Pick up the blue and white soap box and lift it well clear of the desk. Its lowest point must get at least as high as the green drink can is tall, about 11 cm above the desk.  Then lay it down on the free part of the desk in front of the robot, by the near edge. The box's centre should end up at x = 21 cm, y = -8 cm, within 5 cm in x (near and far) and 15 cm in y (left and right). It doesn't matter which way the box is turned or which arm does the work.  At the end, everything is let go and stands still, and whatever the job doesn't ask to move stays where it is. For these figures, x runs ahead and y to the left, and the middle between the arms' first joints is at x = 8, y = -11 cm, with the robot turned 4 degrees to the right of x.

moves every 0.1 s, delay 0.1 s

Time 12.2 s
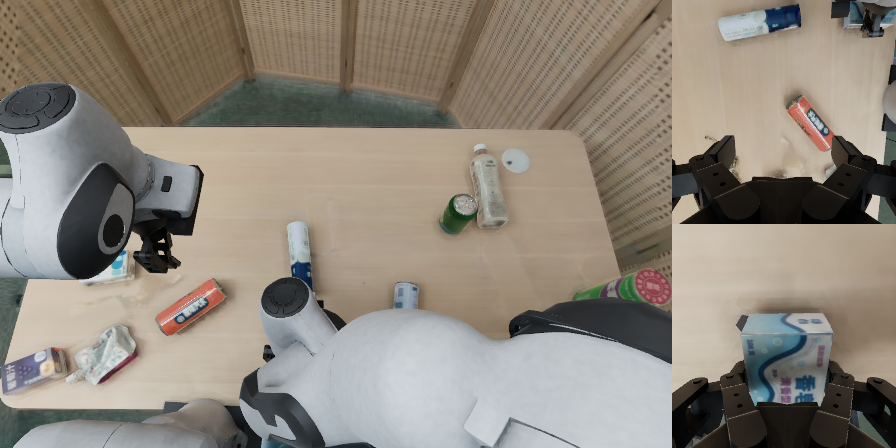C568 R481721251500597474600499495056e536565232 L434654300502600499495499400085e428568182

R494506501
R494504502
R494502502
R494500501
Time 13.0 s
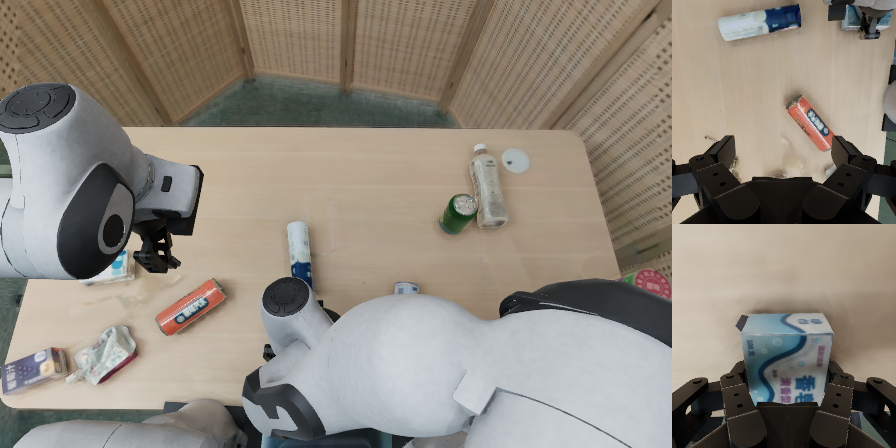C568 R481723251500597474600499495056e535566235 L434654300502600499495499400085e428568182

R498500499
hold
hold
hold
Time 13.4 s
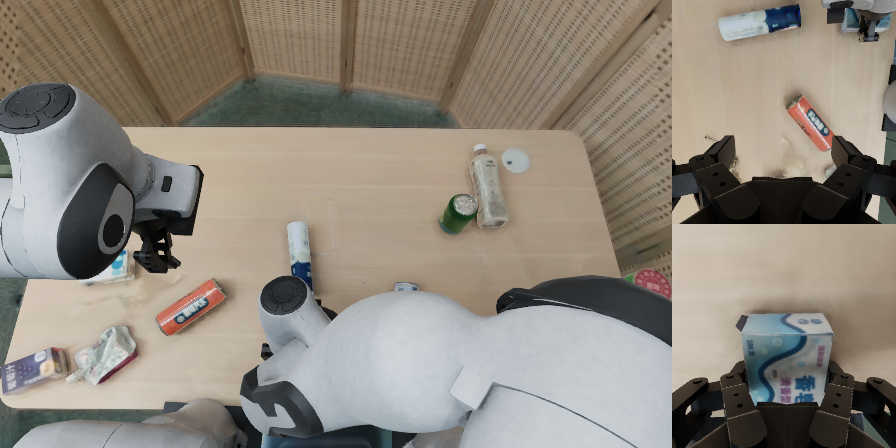C568 R480723251499597474600500495056e534566236 L434654300502600499495499400085e428568182

R501500499500500500529
R501500499500500500529
R501500499500500500529
R501499499500500500522
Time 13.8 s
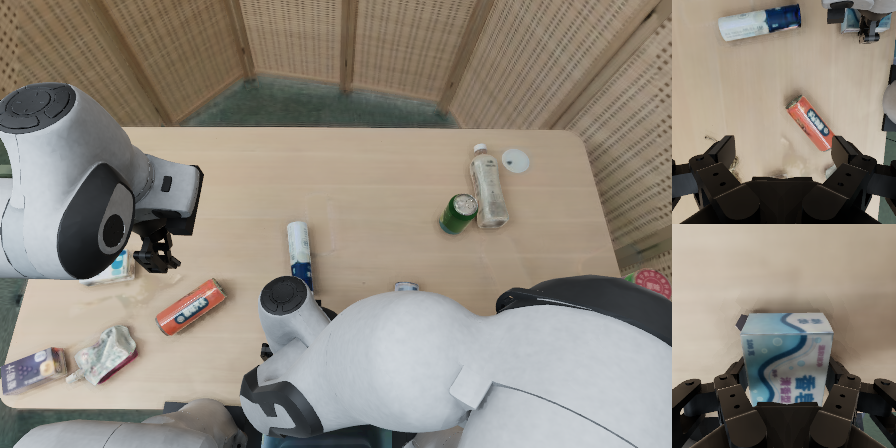C568 R480723251499596474600499495067e534566236 L434654300502600499495499400085e428568182

R501499500500500500513
R501499500500500500505
hold
hold
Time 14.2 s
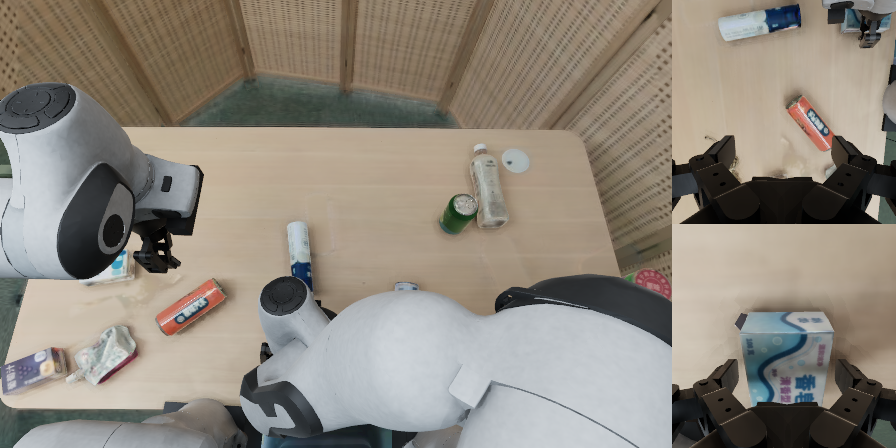C568 R480723251499596473600499495085e535566236 L434654300502600499495499400085e428568182

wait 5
R501486502
R501474504
R500452507
R499434511
R500430512503499501500
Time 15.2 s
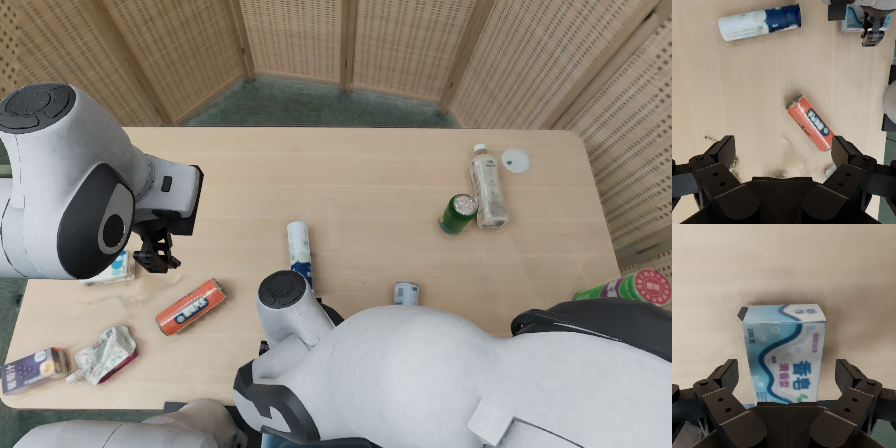C568 R480717251500596471600498494085e537564229 L434654300502600499495499400085e428568182

R501432512504499501500
R503453508504498501500
R504473504503498501500
R504489501
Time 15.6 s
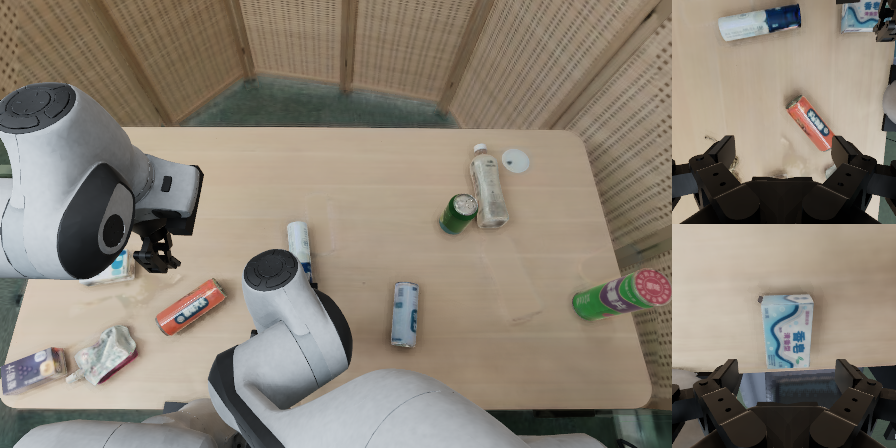C568 R479699254500596473600498494085e542561209 L434654300502600499495499400085e428568182

R503498499
R502501498
R502502498
R502502499
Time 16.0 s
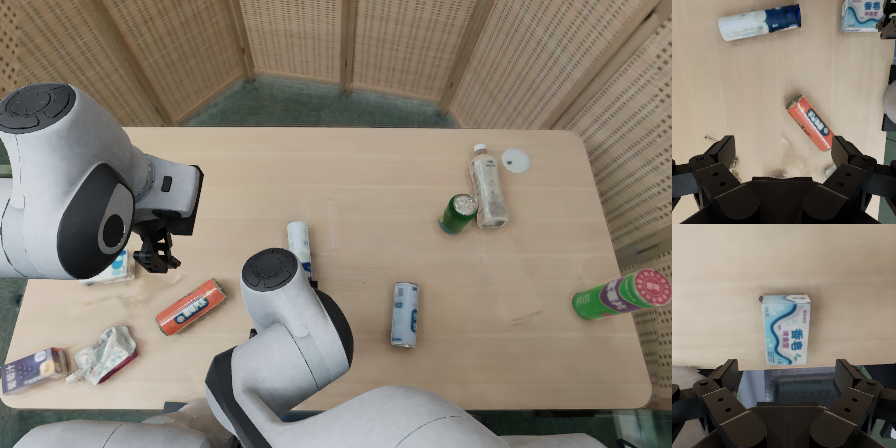C568 R480698255500597474600498495085e543561205 L434654300502600499495499400085e428568182

R502501500
hold
hold
hold
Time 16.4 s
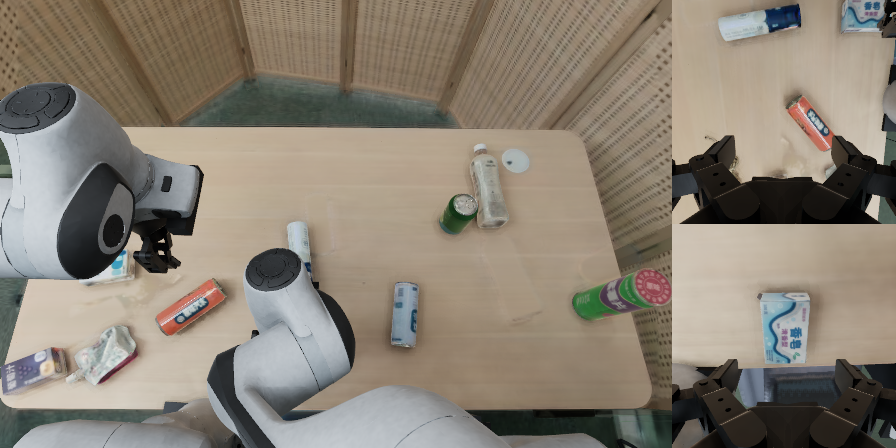C568 R480698254500596473600499496085e543561205 L434654300502600499495499400085e428568182

hold
hold
hold
hold
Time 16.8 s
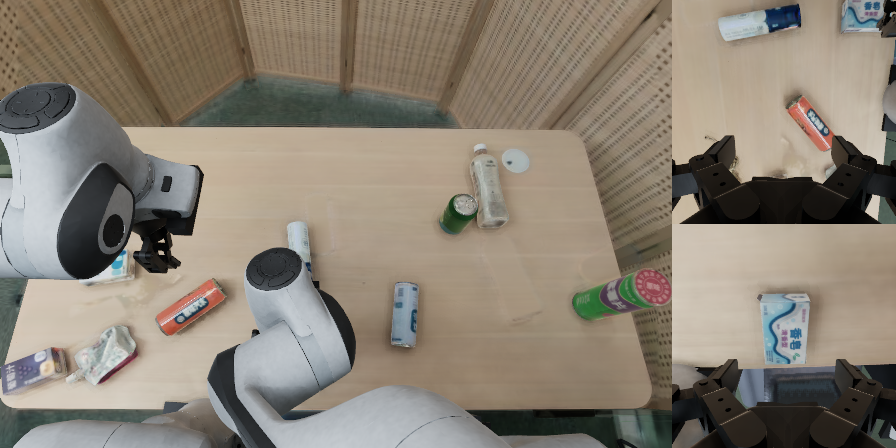C568 R480698254500596473600499496085e543561205 L434654300502600499495499400085e428568182

hold
hold
hold
hold
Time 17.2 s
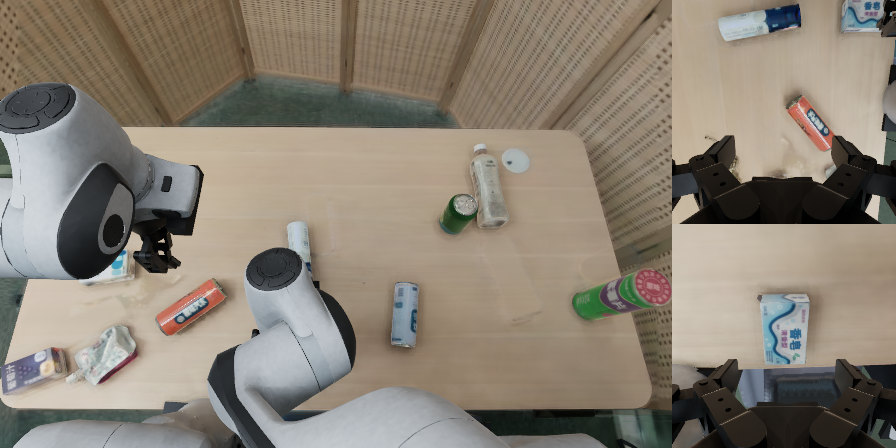C568 R480698254500596474600499496085e543561205 L434654300502600499495499400085e428568182

hold
hold
hold
hold
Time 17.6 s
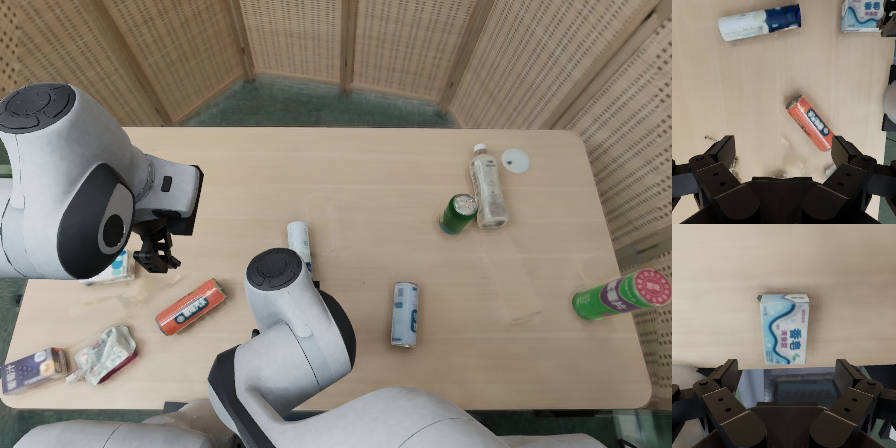C568 R480698254500597474600499496085e543561205 L434654300502600499495499400085e428568182

done
